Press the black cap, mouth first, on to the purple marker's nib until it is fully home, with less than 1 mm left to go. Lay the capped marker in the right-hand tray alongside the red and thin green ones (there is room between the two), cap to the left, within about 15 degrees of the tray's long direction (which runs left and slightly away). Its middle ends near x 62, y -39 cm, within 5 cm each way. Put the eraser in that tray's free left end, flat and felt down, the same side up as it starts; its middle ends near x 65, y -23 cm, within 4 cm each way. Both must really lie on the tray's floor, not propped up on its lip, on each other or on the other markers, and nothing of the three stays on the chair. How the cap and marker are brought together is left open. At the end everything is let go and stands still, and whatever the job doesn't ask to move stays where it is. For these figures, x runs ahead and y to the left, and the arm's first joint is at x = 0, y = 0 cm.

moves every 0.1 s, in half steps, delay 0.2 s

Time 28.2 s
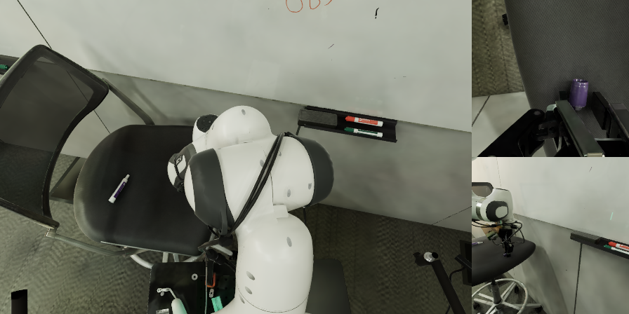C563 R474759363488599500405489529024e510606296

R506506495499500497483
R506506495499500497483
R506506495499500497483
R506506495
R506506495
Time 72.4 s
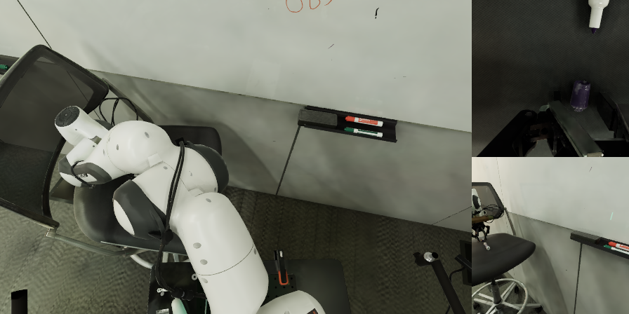C563 R393759369503600501481502402040e473635303

hold
hold
R500500500500500500461
R501500498500500500461
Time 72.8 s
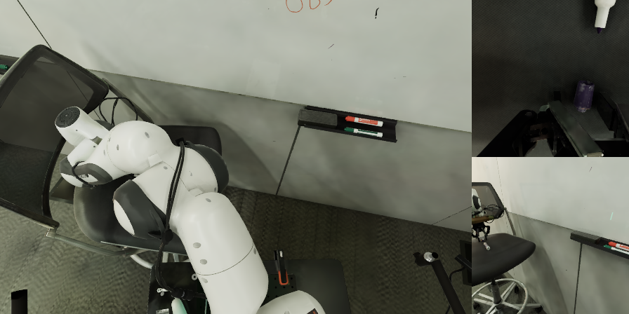C563 R393759369503600502482503402040e473635303

R499500497500500500463
R500502493498500499473
R501504488498500499482
R501504488497500501483
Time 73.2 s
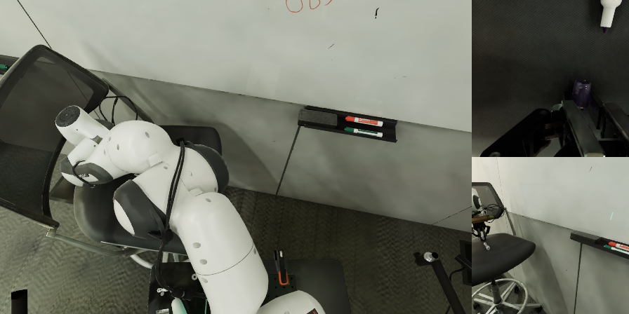C563 R394758371503600503483504402018e473635303

R501504488498500499483
R501504488498500499483
R501504488
R501504488
R501504491
R501504491
R501504491
R501504491
R501504491
R501504491
R501504491
R501504491
R501504491
R503504492
R503504492
R503504492
R503504492
R503504492
R503504492
R513496487497506501490
R525488481497508501490
R532486478497512501490
R537486477497514501490
R540486481497514501490
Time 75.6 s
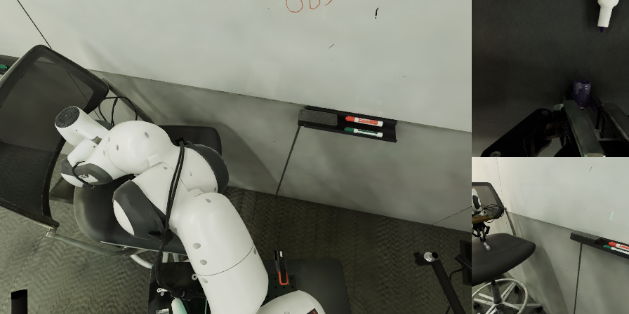C563 R394758370503600503482504402017e473634303

R539484486496514502490
R536484490499512502490
R536484493499512502490
R536486493499510502490
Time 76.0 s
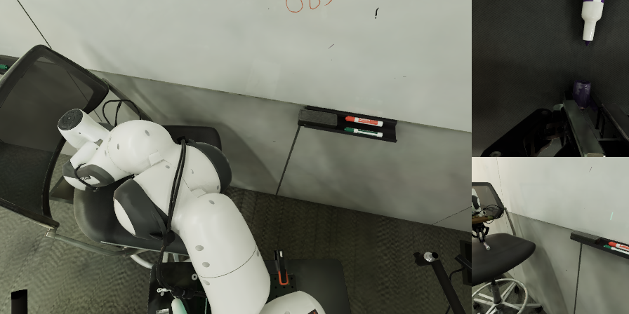C563 R396758367502600502479502402017e475632302

R531486497499510502490
R527484499499508502490
R523486501500508500490
R522486503500508500490
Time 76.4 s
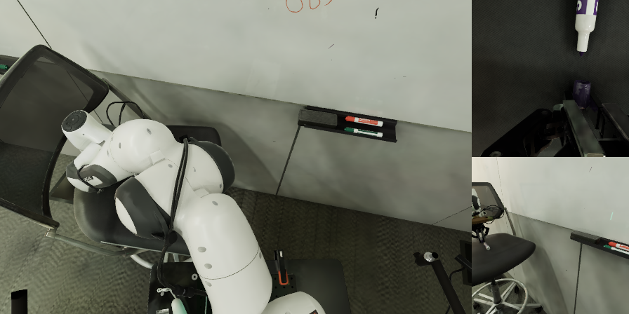C563 R398758366502600502478502403017e476630302

R519484504500508500490
R518484505500508500490
R517486507
R510486507
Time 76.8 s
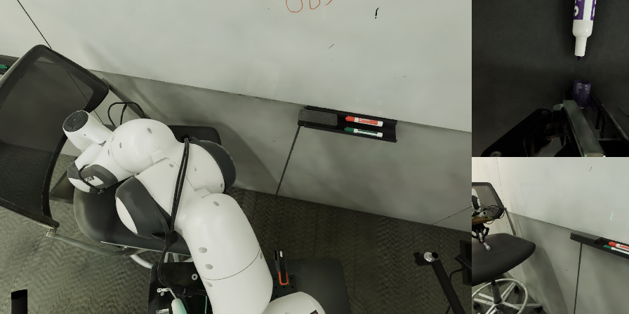C563 R399758365502600501476502403017e477629302

R503486507
R495488504
R492492502
R492498502
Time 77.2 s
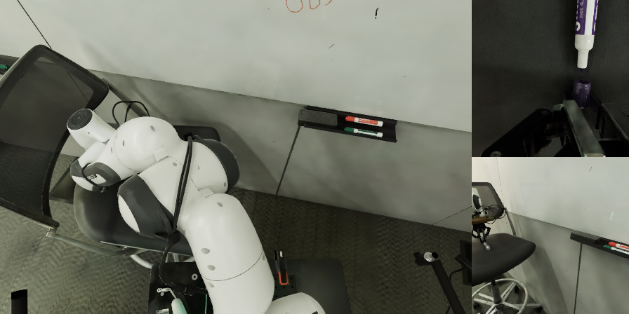C563 R402758366502600501474501404017e478627302

R493502500
R493502500
R494502501
R496502502
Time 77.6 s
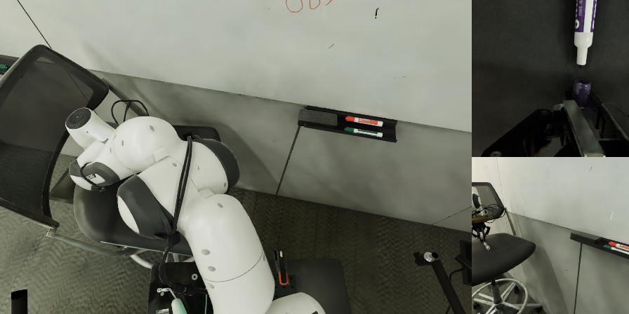C563 R402756366502600501474502404017e478627301

R498502503
R499502504
R499502504
R499502504
R498502503
R498502503
R496502502
R496502502
R502506501
R509510501
R509512501
R511512498500498500490
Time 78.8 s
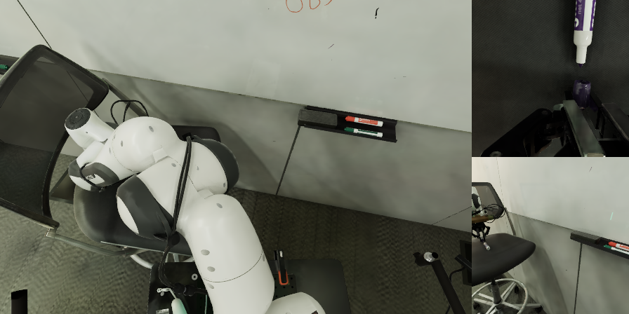C563 R401756366502600502474502404017e478627301

R513512495
R516512494
R518510491
R518506491
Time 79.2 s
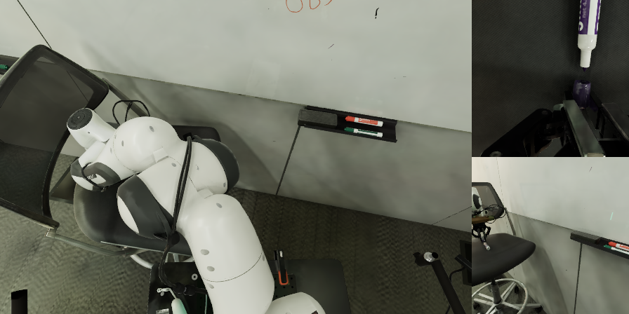C563 R402757367502600502473502404017e478627302

R518504491
R516500491
R515498493
R515498493
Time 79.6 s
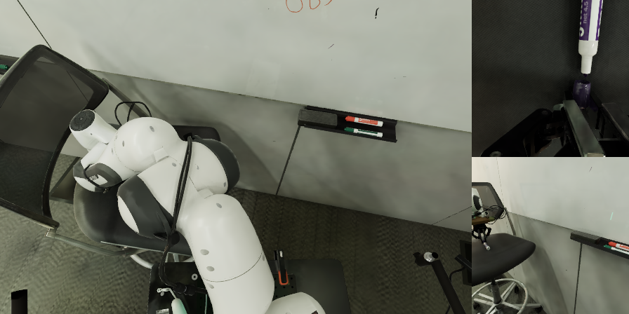C563 R403758366502600502473502404017e478627302

R515498493
R515498493
R513498492
R510498492
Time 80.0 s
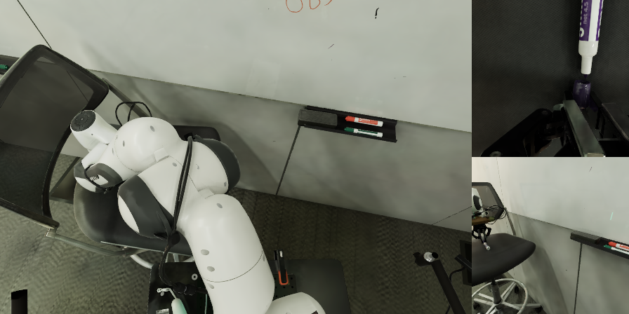C563 R404758366502600502473503404017e478627302

R505500493
R499500497
hold
R496500499
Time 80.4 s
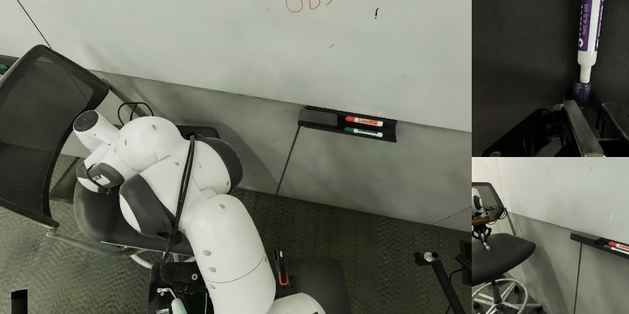C563 R406758365502600502474502403017e479626301

R496500499
R496500499
hold
hold
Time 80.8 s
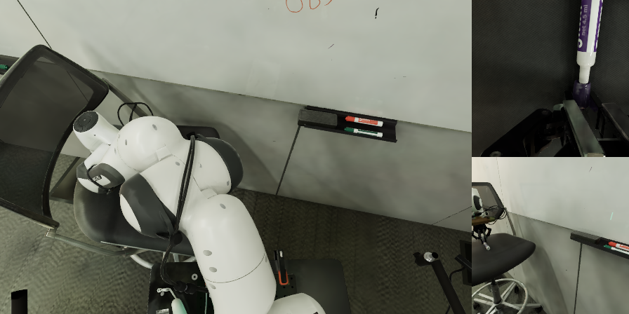C563 R406758365502600502475502403017e479625302

R499500504
R499500504
R499500504
R501498506
R502498504
R504498505
R505498503
R507498500
R508496498
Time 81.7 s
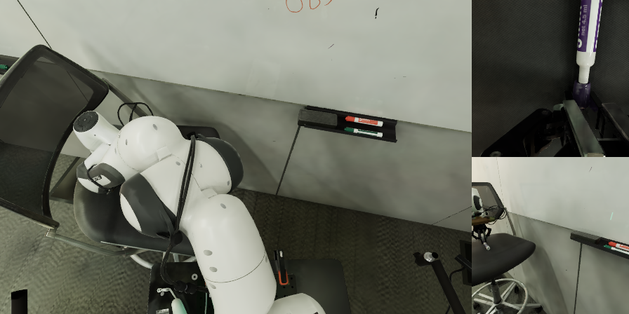C563 R406758365502600502475502403017e479625302

R509496497
R511496495
R513494495
R516494491
R517492492
R516492491
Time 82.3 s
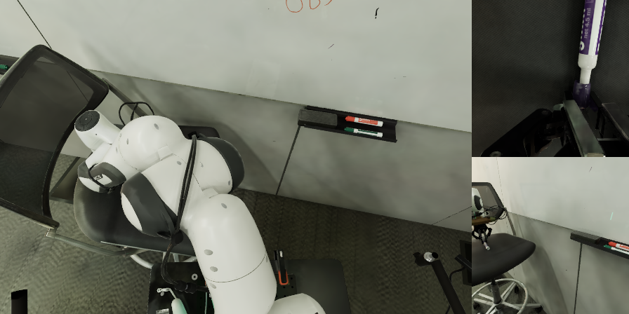C563 R407758366502600502474502403017e480625302

R513492492
R508492491
R506494492
R505494493
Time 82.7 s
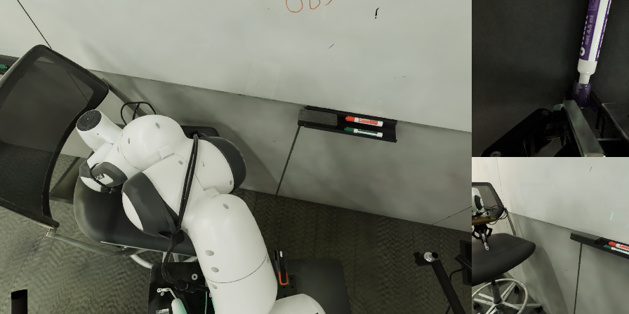C563 R408758366502600501474502403017e481625302

R505494493
R503494495
R502496497
hold
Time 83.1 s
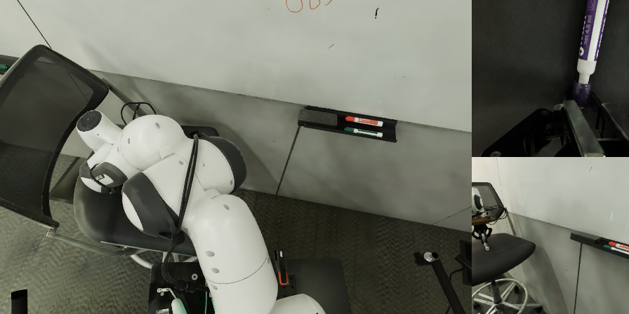C563 R409758365503600501474502403017e481624301

hold
hold
hold
hold
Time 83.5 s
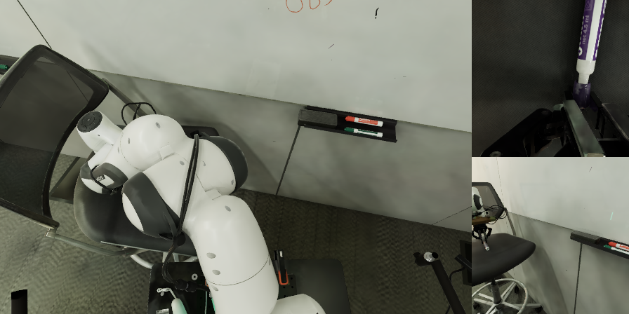C563 R409757364502600502474502403017e481623301

hold
R502496501
R506492499497500501490
R509486497
R513480492
R517474485495498504490
R519468479495496507490
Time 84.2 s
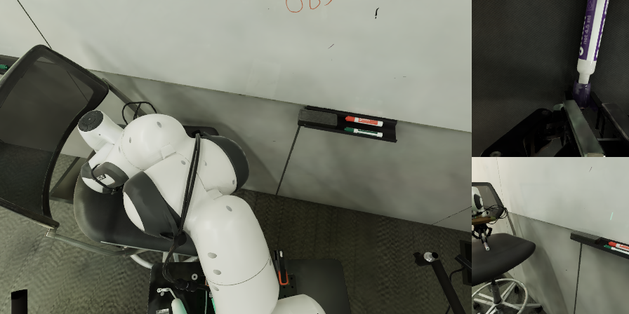C563 R410756365502600502475502403017e482622301

R523460470499488519490
R524454461502480528490
R530452453504474537490
R536450447504472537490
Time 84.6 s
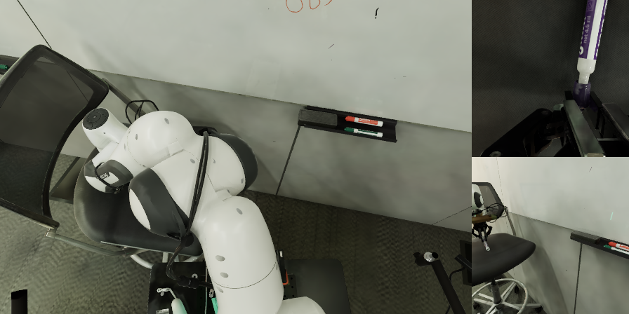C563 R411752364496600502479501402017e487618300

R542450446503468538490
R542452446503466538490
R542454453502468540490
R540458459501470542490
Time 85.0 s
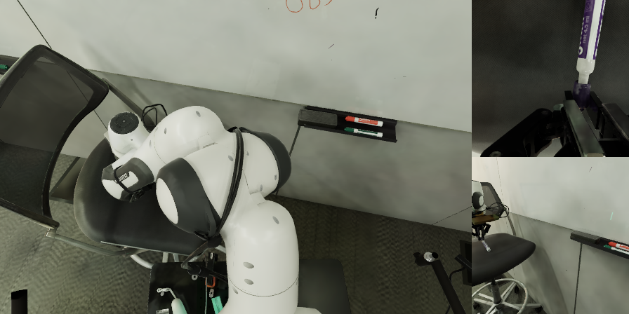C563 R415746357476597502495501400017e500611299

R539460468498472545490
R533462477496474548490
R525466488494478554490
R518466495491480559490
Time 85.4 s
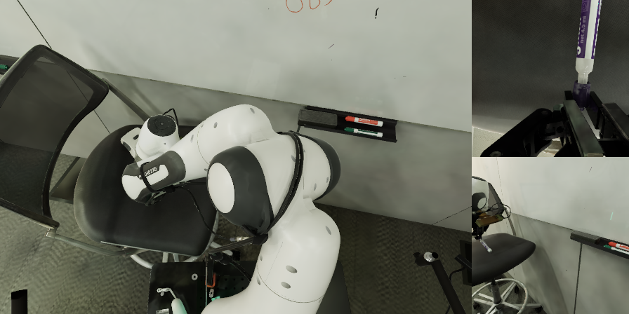C563 R424740351459591497512502401017e520609298

R513464502489484563490
R513462506486488566490
R514458515485492567490
R516456519482494568490
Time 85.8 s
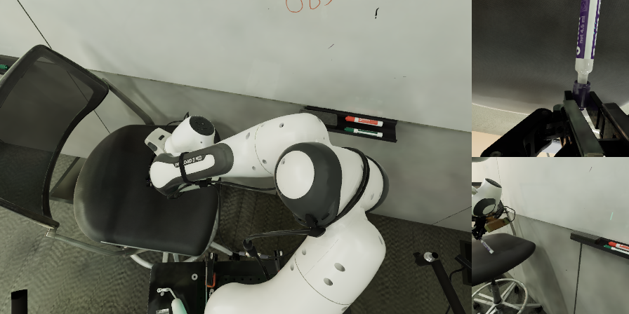C563 R431736348441580489523504403017e544618298

R519456522484496566490
R521456529485498565490
R523460533485500560490
R524466536486502556490
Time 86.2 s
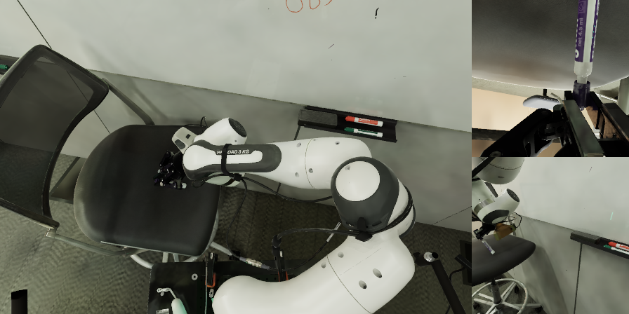C563 R437734347426564482527504404017e564634296

R515472532489502544490
R513476531491502538490
R511480527492502533490
R509484526491502528490
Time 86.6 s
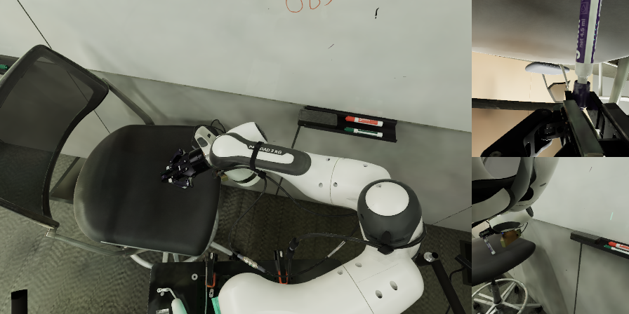C563 R443730349413544479526505404017e577651289

R510490524493502522490
R511496522494502515490
R509500518497500512490
R510506517495500511490e497512505
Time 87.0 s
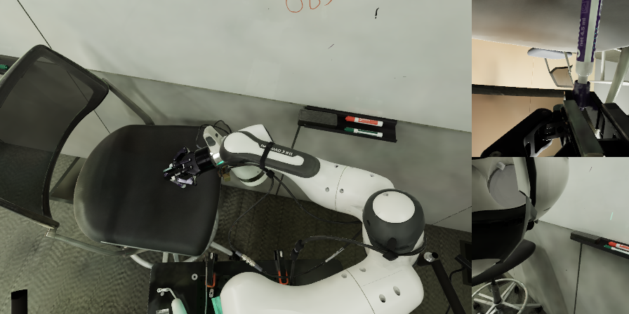C563 R445728350409536479525506403017e580658287

R512510518496500509490e494510508
R514514519495500507490
R510512517497500505490
R509510516497500505490
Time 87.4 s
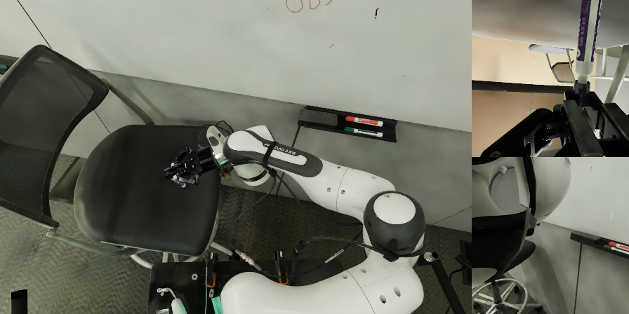C563 R446728351408533479524506403017e581659286

R507508512495498504490
R507508512495498504490
R505508513
R505508513
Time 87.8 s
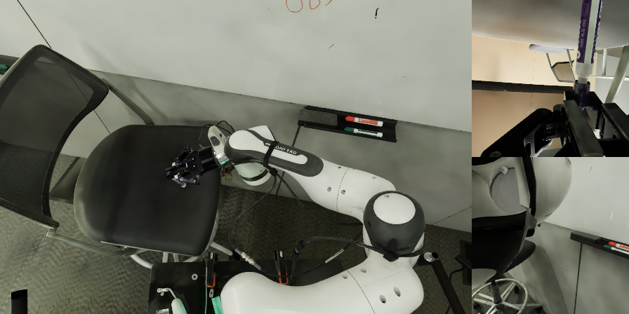C563 R447729352408532479524506403017e581659286

R504508512
R500508510
R498508506
R498508503
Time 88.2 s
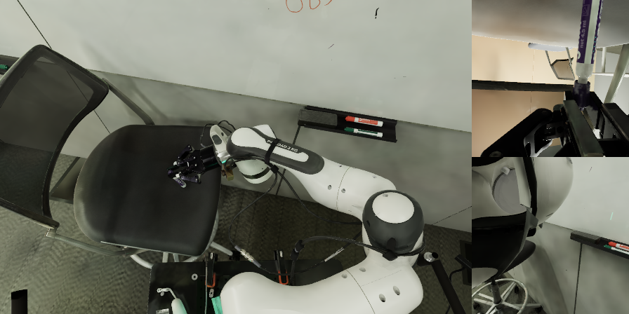C563 R448729353407531478525505403017e580659286

R500506500
R501506498
R503504499
R503504499
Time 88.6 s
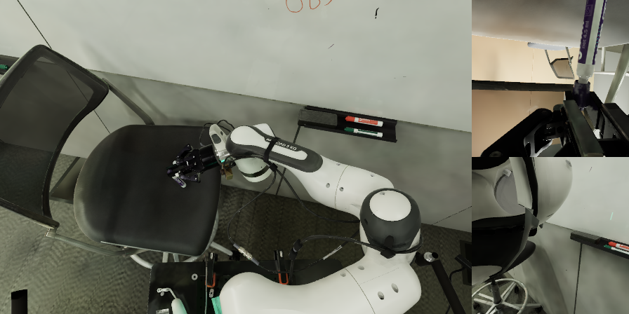C563 R447729353407530477525505403017e580660287

R504504501
R504504501
R504504501
R504504498
R504504498
R504504498
R501506496
R499508494
R501512491
R502514489
R504524491
R507534493
R513542495
R516546499e497502505
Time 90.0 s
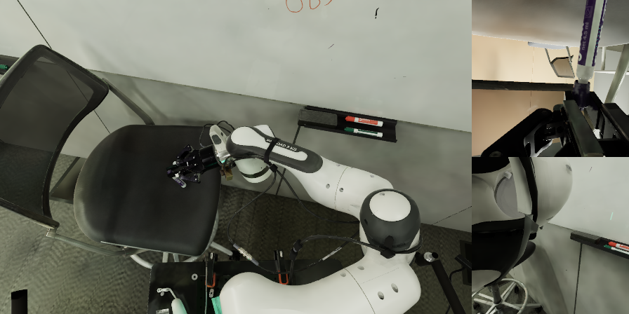C563 R447730353407529478525505403017e580661287

R519540501e497494505
R523540501
R527538504500500493490
R531538504501500491490
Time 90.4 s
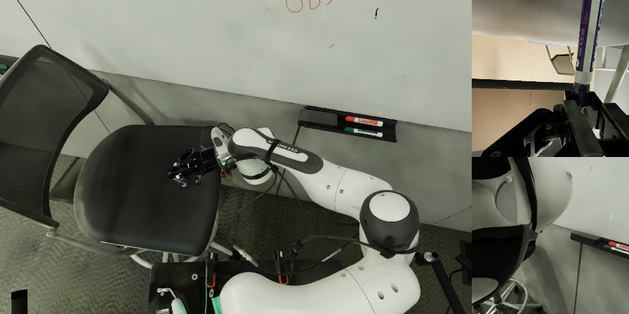C563 R447731353406527478525506403017e580662287

R521520502501502491490
R508504498501502491490
R507504497501500491490
R505506496501500491490e494464505
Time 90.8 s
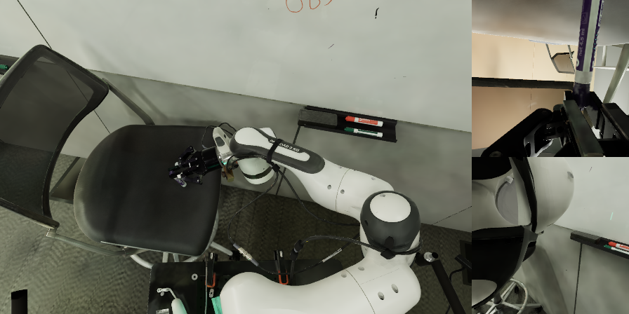C563 R448731353406526478524506403017e580662287

R505506496501500491490
R505506496501500491490
R505506496501500491490
R503506495501500491490
R503506495501500491490
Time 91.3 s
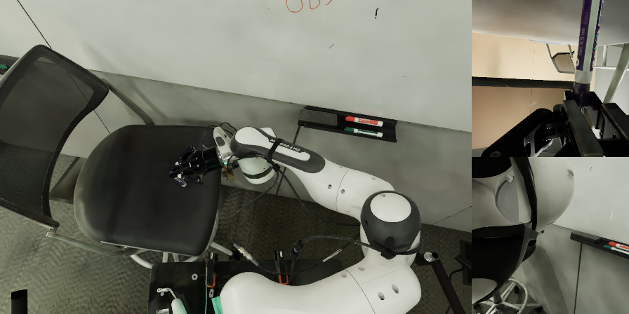C563 R449731353406526478524506403017e580661287

R502506497501500491490
R501506498500500493490
R501506498
R500506500
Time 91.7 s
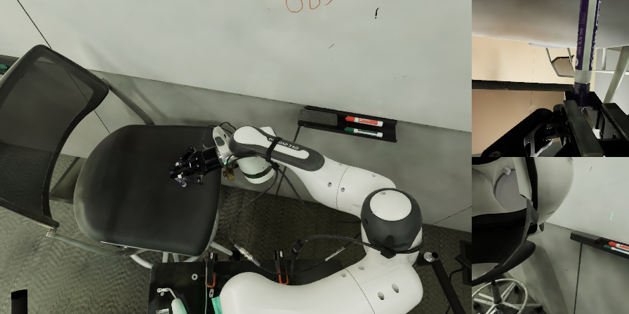C563 R449731353407529478524505403017e580658287

R502504501
R502504501
R502504501
R502504501
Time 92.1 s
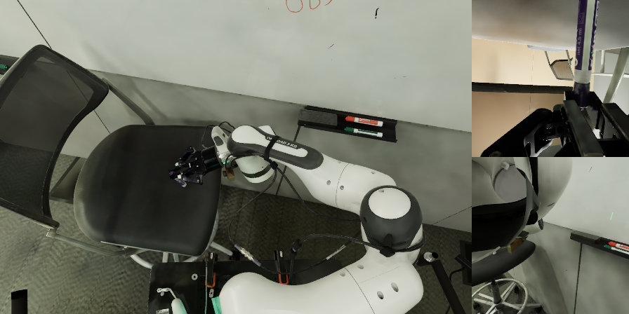C563 R449731353408531478525505403017e579656287

R502504501
R494482498
R488460497
R509424504503504495490
R530388513506504487490
R556386521507508483490
R575398522507510478490
R582422518506512477490
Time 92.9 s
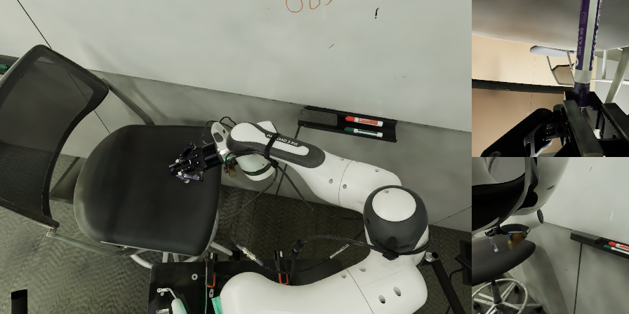C563 R451725355409536481524508403017e580650285

R563442507502508482490
R561450510502510482490
R563452514504512481490
R570448521506514477490
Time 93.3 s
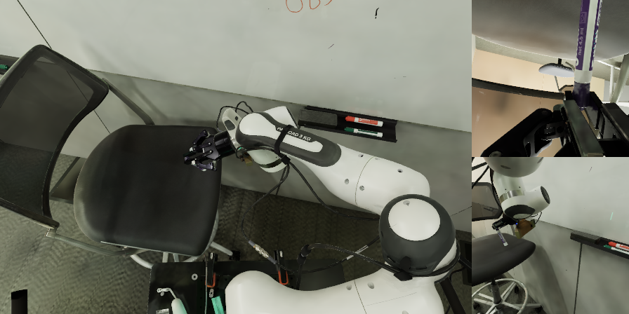C563 R464717359413548488520511403017e580636277

R552454516505510482490
R556456517507512478490
R561460520507514476490
R563460524510516475490
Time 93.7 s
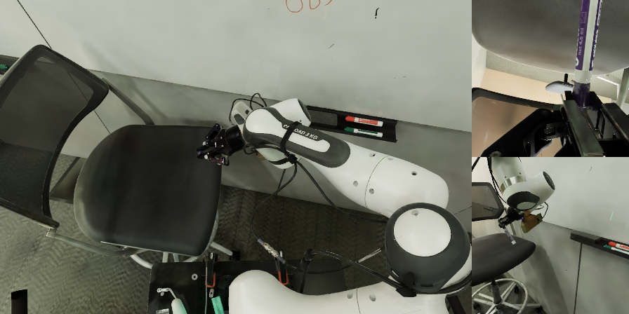C563 R473714363418557494516513402017e579627272

R574458526510518471490
R580458528511520469490
R571462524509520472490
R572464525509520470490
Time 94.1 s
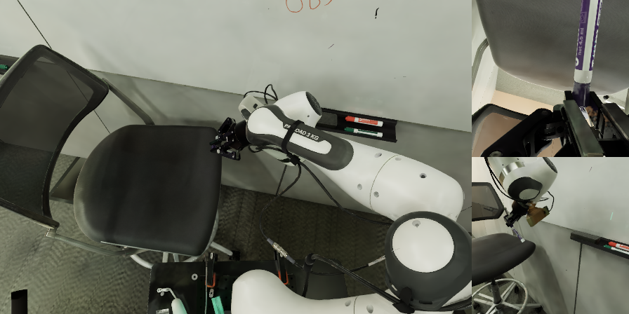C563 R485712367428569504512517402017e575617266

R576464528510522468490
R567466526508520471490
R570466526509522470490
R576468528510522468490
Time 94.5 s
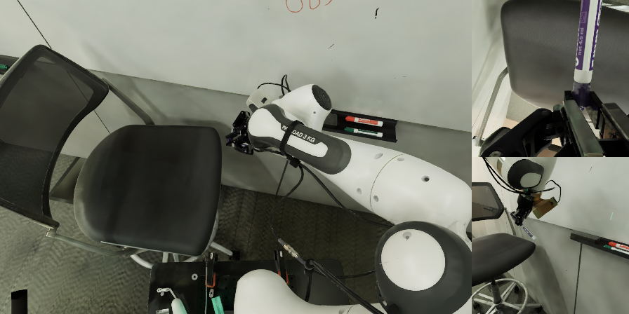C563 R498710372441579514507522403017e568608261

R568468525508522471490
R572470525508522471490
R576470528509524470490
R573472528508522471490
